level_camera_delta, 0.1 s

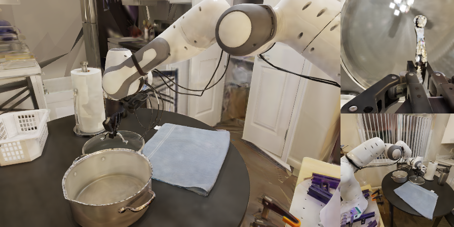R -234 459 818, -17 99 3, -25 -2 -97, 15. Camera 539, 0 41 91, 100 0 0

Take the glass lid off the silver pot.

R489513504502497502485
